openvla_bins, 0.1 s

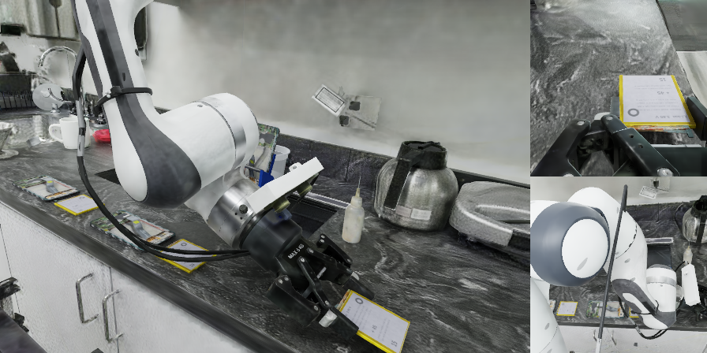R 114 166 409, 75 59 -30, -53 26 -81, 64. Camera 324, 7 -94 -34

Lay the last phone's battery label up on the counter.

128 130 129 128 128 128 70
